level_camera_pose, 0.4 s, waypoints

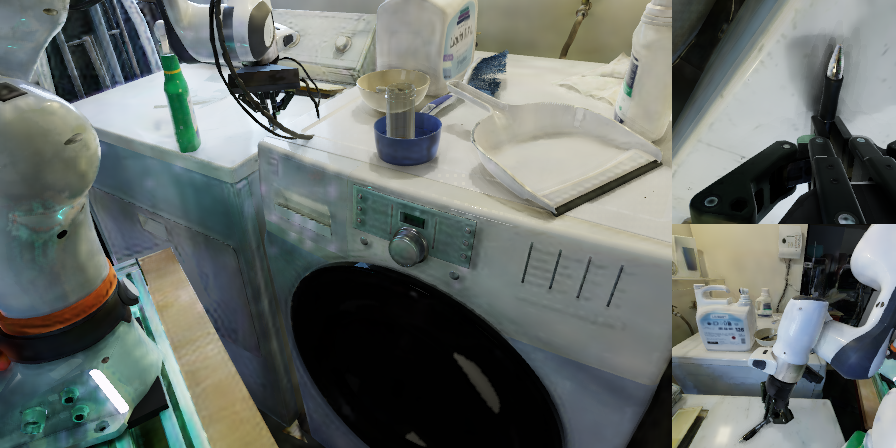R -183 414 1039, -1 96 29, -100 0 -3, 10. Camera 349, -4 57 82, 100 8 0
R454603510499596529400500497010

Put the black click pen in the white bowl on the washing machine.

R470572498496597524401493512000
